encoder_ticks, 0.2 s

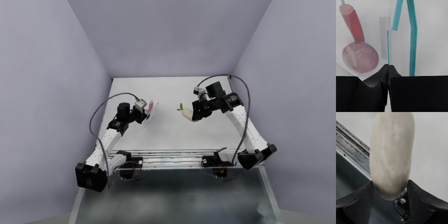R joints 24 74 87 -74 -24 2, 203 -140 273, 24 54 -80, 53 -77 -36, 46. L joints -14 56 42 -20 25 12, 273 173 178, 62 -59 -51, -66 -75 7, 1. Camera -152 13 951, 50 1 -87, -1 -100 -2
2318,2887,3043,1201,1776,2068,46,1891,2684,2522,1817,2333,2188,1

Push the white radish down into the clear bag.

2265,2888,3009,1210,1644,2162,36,1896,2671,2501,1851,2355,2198,0
